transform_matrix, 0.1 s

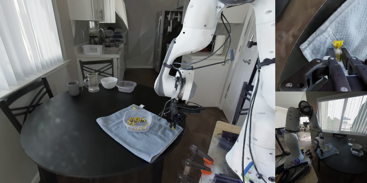R 346 -112 27, 5 4 -100, 76 65 7, 14. Camera 139 569 548, 51 -76 -41, -83 -56 2
matrix: -0.647 0.761 0.055 0.346 0.763 0.645 0.043 -0.112 -0.003 0.070 -0.998 0.027; gripper: 0.014

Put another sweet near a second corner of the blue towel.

matrix: -0.645 0.762 0.058 0.345 0.764 0.644 0.045 -0.111 -0.003 0.074 -0.997 0.031; gripper: 0.004
